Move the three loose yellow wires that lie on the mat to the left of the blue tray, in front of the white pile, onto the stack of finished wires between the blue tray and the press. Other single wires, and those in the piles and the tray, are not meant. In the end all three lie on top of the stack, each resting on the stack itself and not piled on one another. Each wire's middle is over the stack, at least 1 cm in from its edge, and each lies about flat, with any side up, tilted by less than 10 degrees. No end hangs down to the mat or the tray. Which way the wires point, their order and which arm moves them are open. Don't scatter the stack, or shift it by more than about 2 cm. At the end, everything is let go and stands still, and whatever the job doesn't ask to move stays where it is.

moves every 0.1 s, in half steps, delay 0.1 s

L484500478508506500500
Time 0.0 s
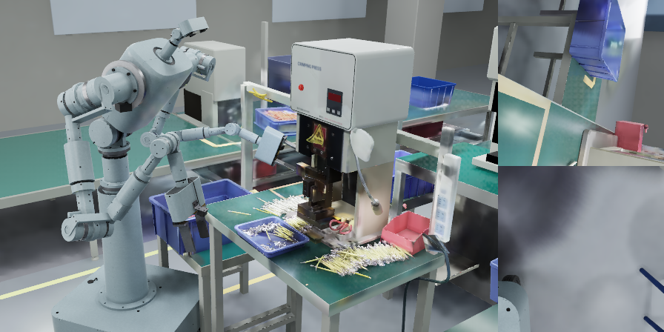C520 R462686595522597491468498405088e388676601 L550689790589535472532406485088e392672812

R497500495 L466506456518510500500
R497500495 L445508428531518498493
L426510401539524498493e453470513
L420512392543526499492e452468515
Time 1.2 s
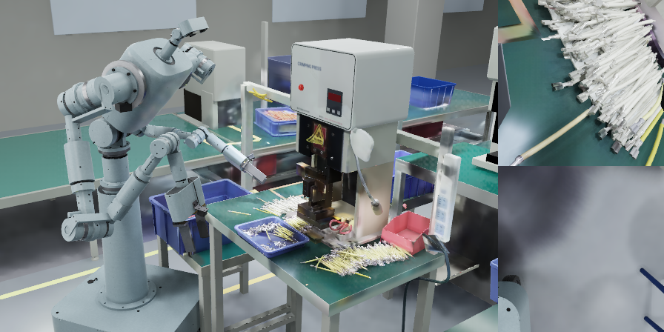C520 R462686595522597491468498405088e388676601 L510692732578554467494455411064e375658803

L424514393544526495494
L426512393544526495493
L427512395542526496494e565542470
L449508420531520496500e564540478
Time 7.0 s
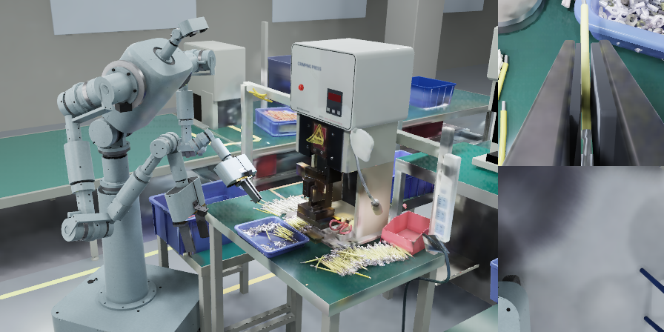C520 R462686595522597491468498405088e388676601 L509694691557564449434499425003e441681806

L613496456500534498498e647478509
L593504452500520498498e614474491
L580514447500506498498
L548524457
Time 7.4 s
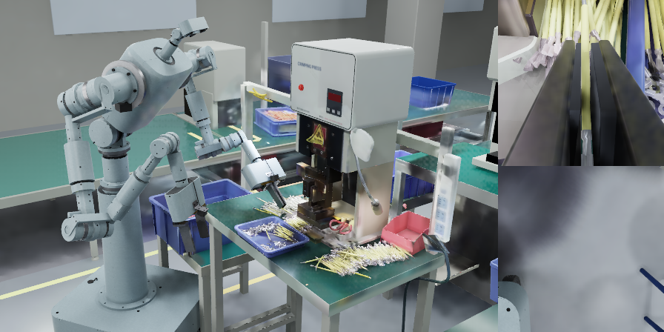C520 R462686595522597491468498405088e388676601 L530696681547564440421500439003e465678806

L530524471
L513516488
L503504496
hold
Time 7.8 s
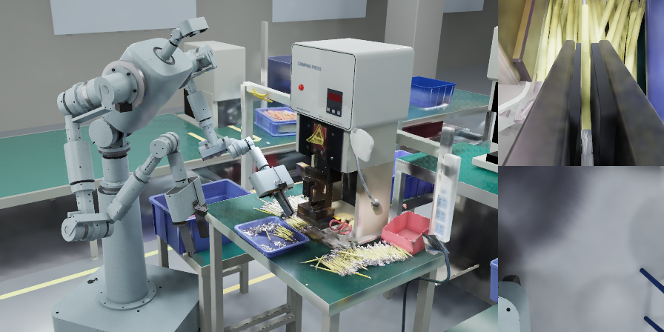C520 R462686595522597491468498405088e388676601 L535700676547564439421500439003e469676802

hold
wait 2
L500498500500500500514
L502498500500500500510
L489484512
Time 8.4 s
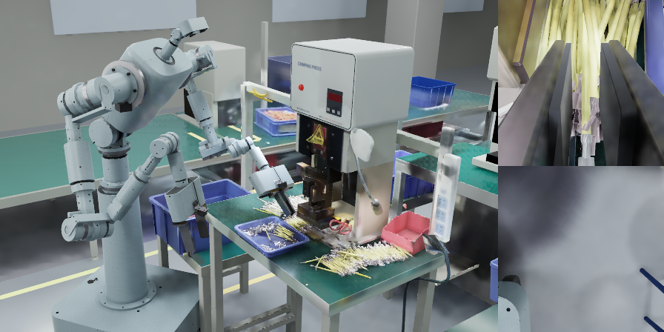C520 R462686595522597491468498405088e388676601 L535700676547564439421500439013e469676802

L475470523
L456476548500494500500
L441488572500488500500
L429506579500484502500
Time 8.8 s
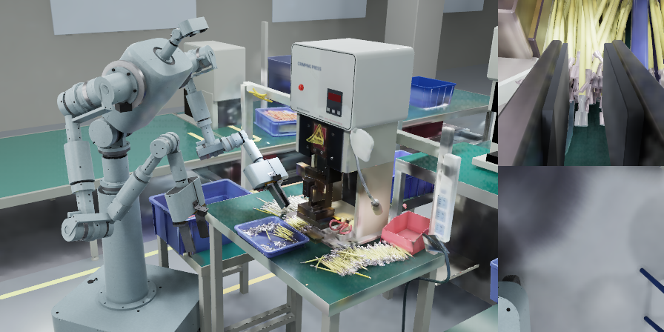C520 R462686595522597491468498405088e388676601 L529694683549564441423500436013e464678806

L427518579500482502500e415520556
L428526573502484502500e414514554
L433528568502484500500
L451528551500490500500
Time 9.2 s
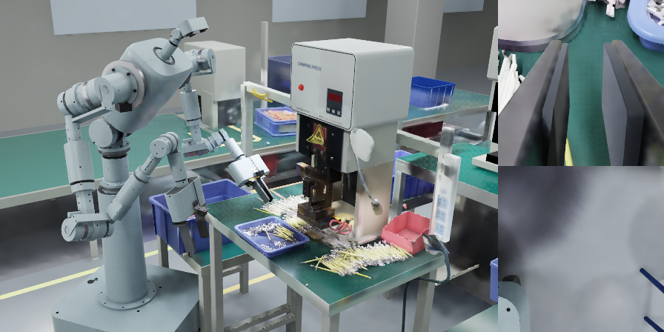C520 R462686595522597491468498405088e388676601 L515697699556564447432500427013e447682817

L459532541500496502500
L471532533
L476532528502496500500
L487518514
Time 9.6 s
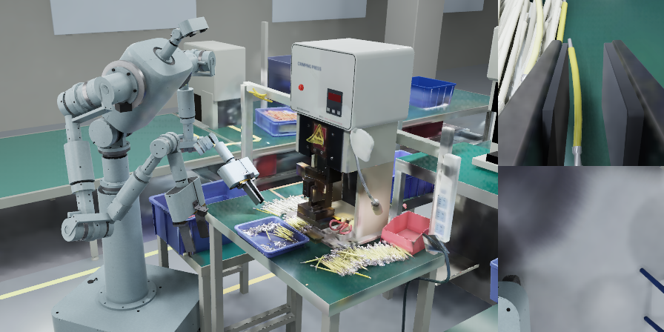C520 R462686595522597491468498405088e388676601 L508703707558564450435500424013e437682825

L493506503
hold
hold
L500502502500502500500
L500510502
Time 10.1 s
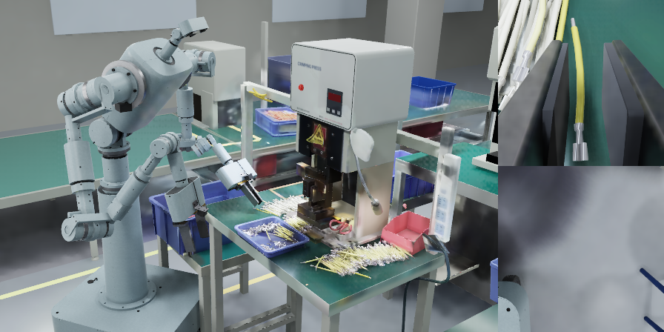C520 R462686595522597491468498405088e388676601 L507704708559564451435500424013e435682827

L500516502500504500500
L500516502
L499514504
L500514502
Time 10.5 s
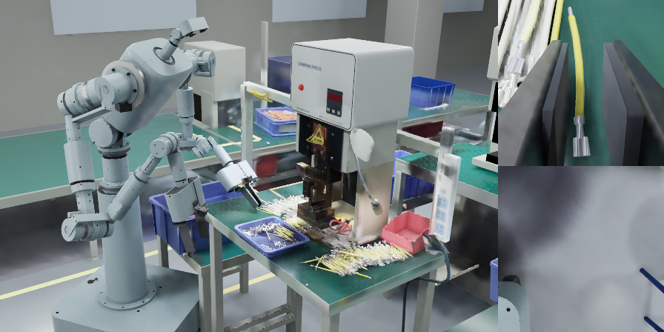C520 R462686595522597491468498405088e388676601 L506707708558564449434500425013e436681829

L500514502
L500508500
L500506500
L500506500
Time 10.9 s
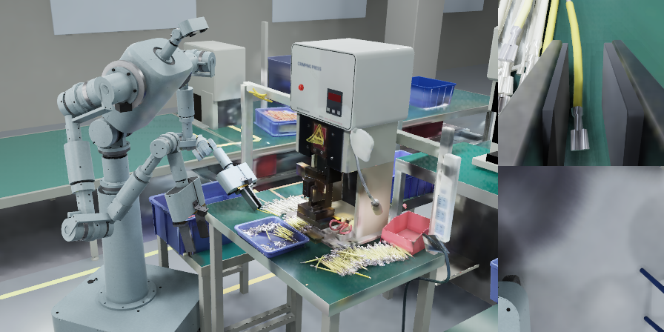C520 R462686595522597491468498405088e388676601 L506709708558564449434500425013e436681829

hold
L500500500
hold
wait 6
L500500500500500500487
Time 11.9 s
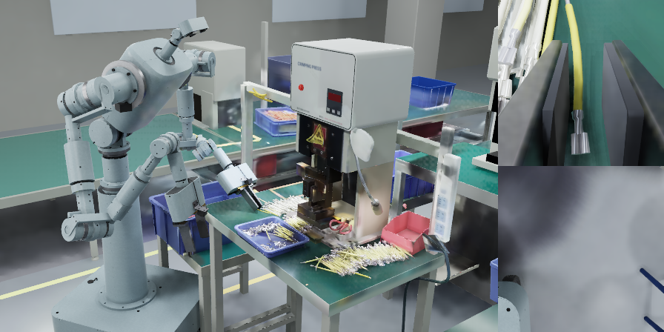C520 R462686595522597491468498405088e388676601 L506709708558563449434500425013e436681829

L500500500500500500487
hold
hold
hold
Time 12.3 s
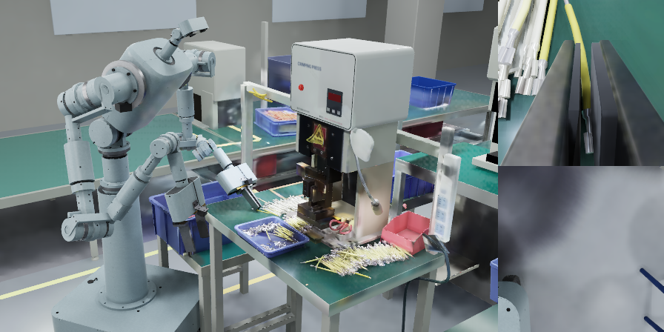C520 R462686595522597491468498405088e388676601 L506709708558563449434500425004e436681829

L500478500
L500458500
L511434488500504500497
L523416476498508500497
L549438451496512499497
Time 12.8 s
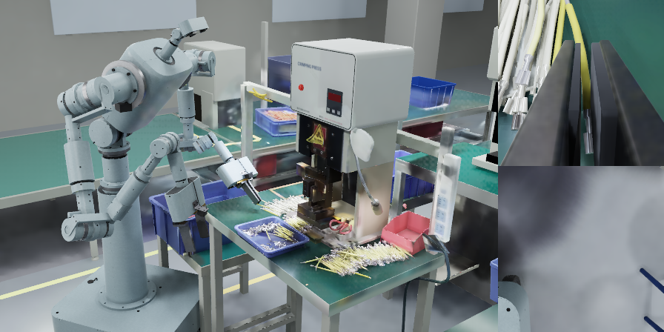C520 R462686595522597491468498405088e388676601 L507700708556565449432501426004e439682825

L567470432498514498498
L573486431500514498498e577492444
L576488428498514500498
L576492428498514500498
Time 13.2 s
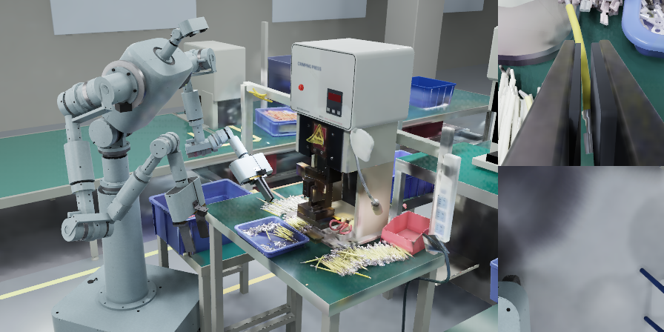C520 R462686595522597491468498405088e388676601 L520695694550565443425500434003e454681815

L571498433500512498498
L564504435500506498498
L553514441
L537518459
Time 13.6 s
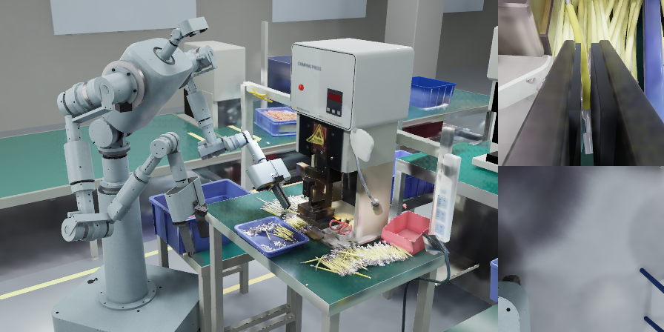C520 R462686595522597491468498405088e388676601 L534696680547564439421500439003e468677805

L521520478
L510512490
L502502498
hold
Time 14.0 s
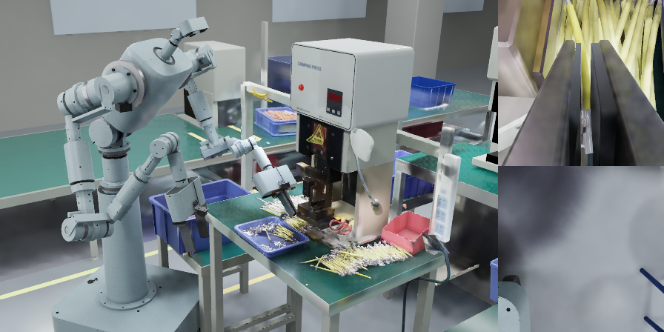C520 R462686595522597491468498405088e388676601 L538700676547565440420501439003e471675802

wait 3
L502498500500506500498
L504500501500512500498
L504498501500508500514
L504496503500502500508
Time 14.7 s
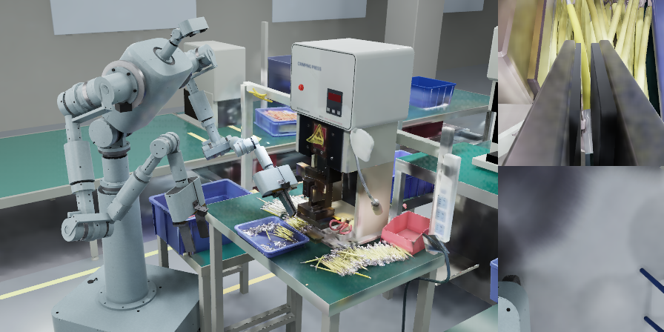C520 R462686595522597491468498405088e388676601 L538700676543565437418500443007e472675803

L490484510500498502500
L478472520497496505500
L461476543492492519500
L446488567490490529500
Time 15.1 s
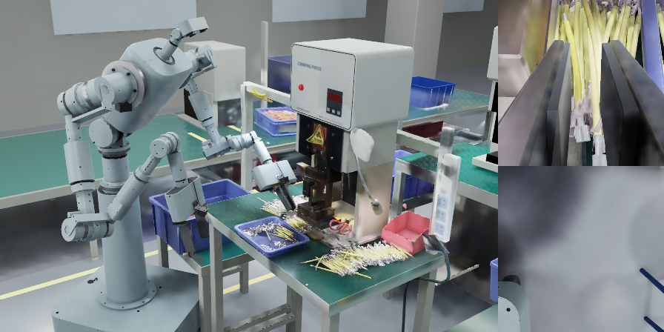C520 R462686595522597491468498405088e388676601 L535695679542565436419496442012e471676805

L443504570488492540500
L448516567484496550500
L454516564482498549506
L454520566482496549506
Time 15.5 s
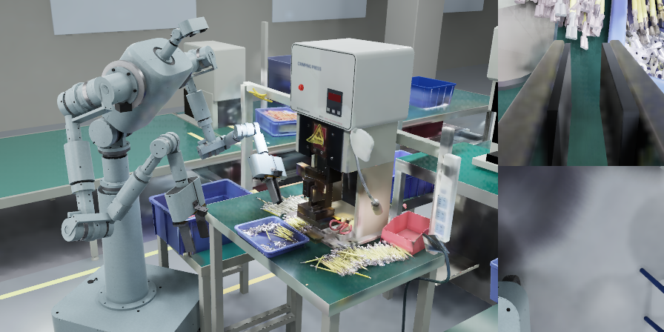C520 R462686595522597491468498405088e388676601 L523696693523568431428464441013e465679816

L463522554487496536500
L470524545493498525500
L475524534495500515500
L482524529496500509500
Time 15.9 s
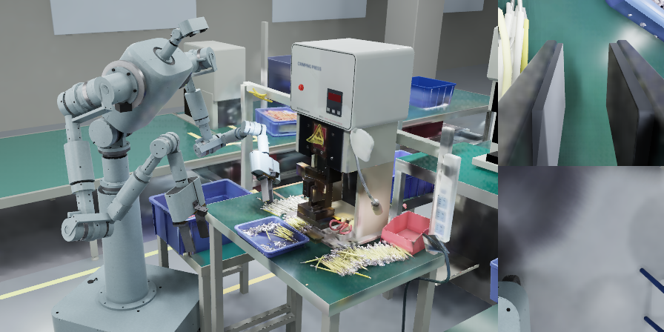C520 R462686595522597491468498405088e388676601 L515700703507566425440443444017e459680826

L488522518499500506500
L496520507
L500510500
L500504500
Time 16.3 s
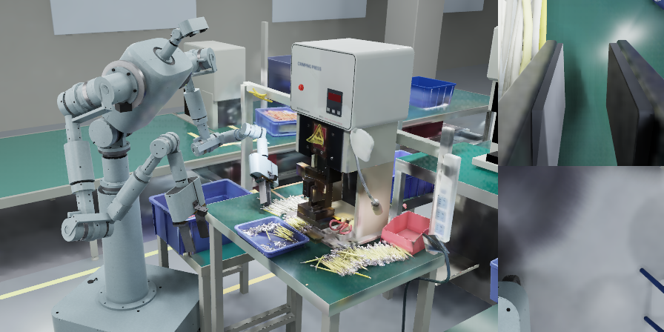C520 R462686595522597491468498405088e388676601 L513704706505565424442440444017e456680830

hold
hold
L503500505
L509504508
L507508506
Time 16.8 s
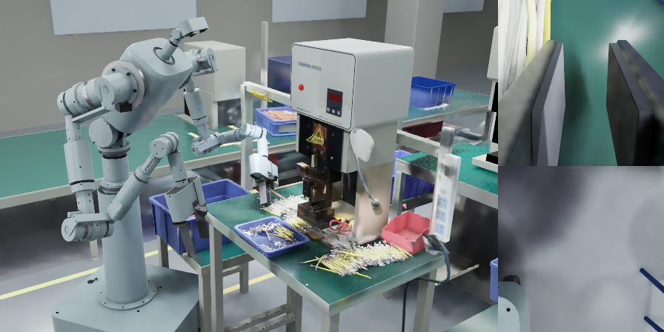C520 R462686595522597491468498405088e388676601 L514705707505565424442440445017e456680830

L502508502
L500508500
L500508500
L498506500
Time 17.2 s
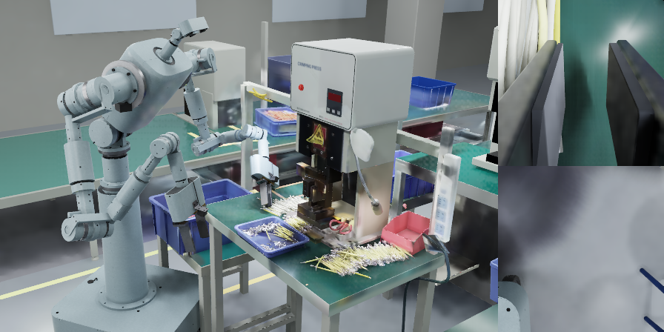C520 R462686595522597491468498405088e388676601 L514705707505565424442440445017e456680831

L496504499
L496504499
L496502497
L496502497
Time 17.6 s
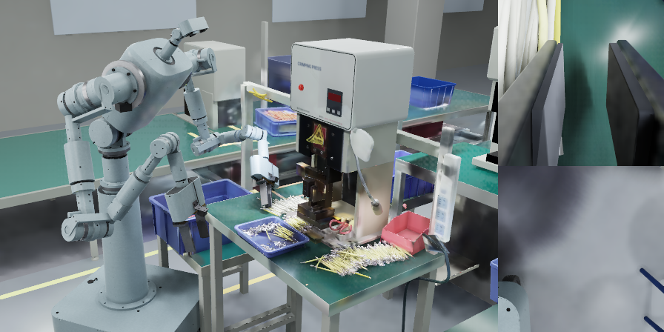C520 R462686595522597491468498405088e388676601 L514706706506564424442440445017e456680831

L496502497
L496500497
L496500497
L495502497
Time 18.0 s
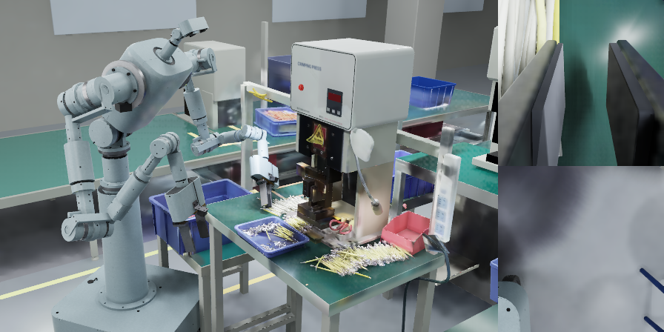C520 R462686595522597491468498405088e388676601 L514706706506565424442440445017e456680830

L495502497
L493502494
L491502492
L489504492
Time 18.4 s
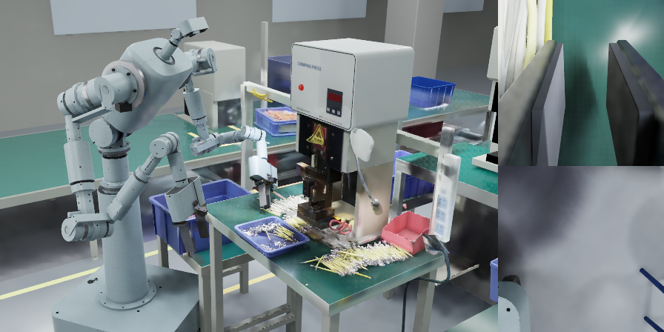C520 R462686595522597491468498405088e388676601 L513706705506565424442440444017e455680830

L489504492
L488504489
L488504489
L488506489
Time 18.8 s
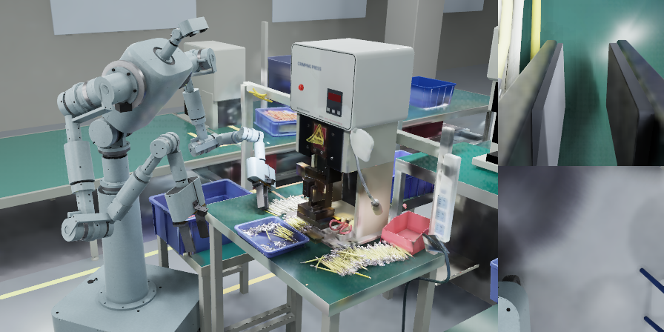C520 R462686595522597491468498405088e388676601 L511707703505565424442440444017e454681828

L490506490
L491508494
L498498498507496487500
L502486498514492472500
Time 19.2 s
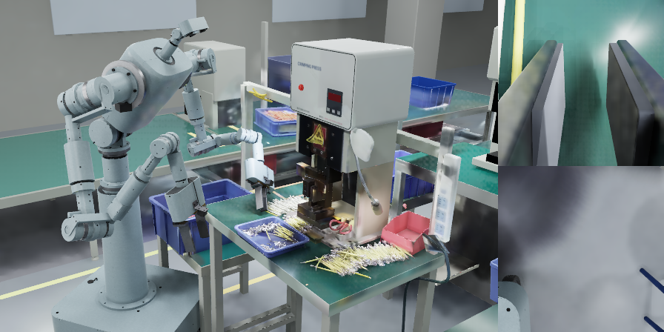C520 R462686595522597491468498405088e388676601 L510707702508565425441442443017e452681827

L502486500515494468500
L504492501515494468500
L506498501515494466500
L504498501515494468500
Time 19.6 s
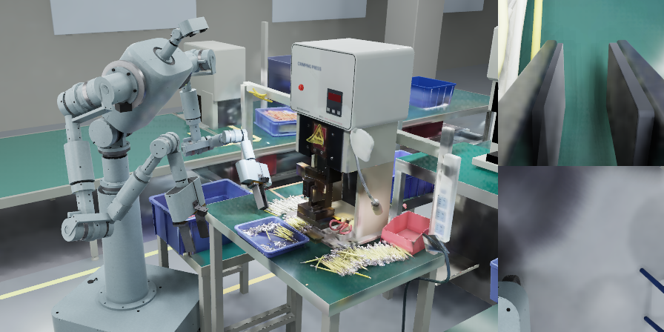C520 R462686595522597491468498405088e388676601 L511706702528570434433465434017e445682824

L504500501514494470500
L502504498515494468500
L500508498515492468500
L499506496515492468500
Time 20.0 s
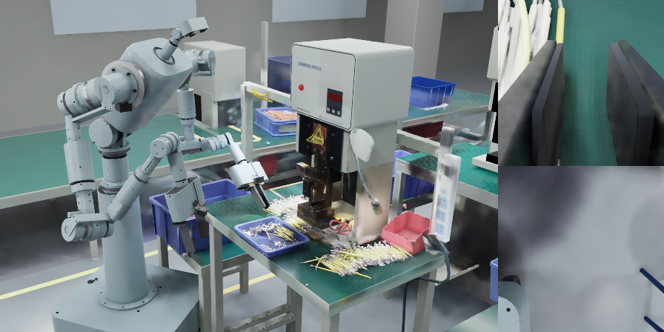C520 R462686595522597491468498405088e388676601 L513706703549567444431489428017e438682821

L495504495509498484500
L495506497
L500506500
L500508500
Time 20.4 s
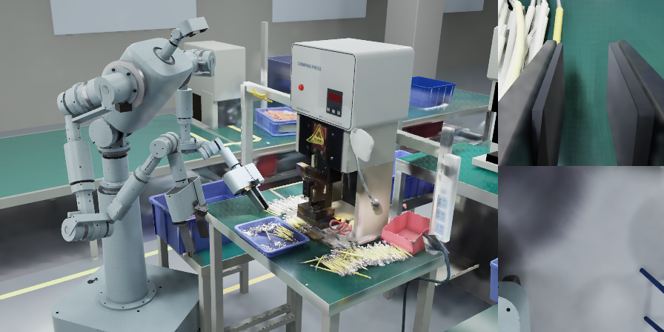C520 R462686595522597491468498405088e388676601 L512707702556564448432500427017e434682819

L500500500
L500500500
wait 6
L501478504496502509500
L502454509490504518500
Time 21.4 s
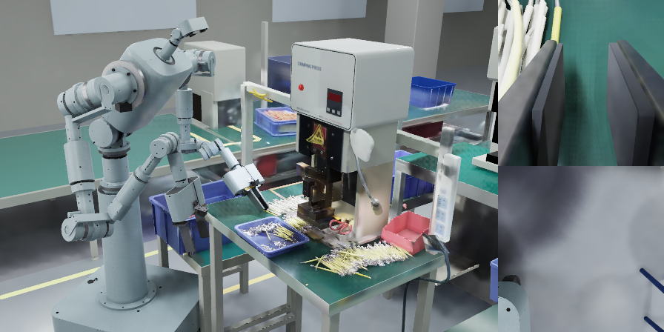C520 R462686595522597491468498405088e388676601 L512707702555565447432498427017e435682819

L505462507481506535500
L503488507475508552500
L510494512472510556500
L508496512473510554500
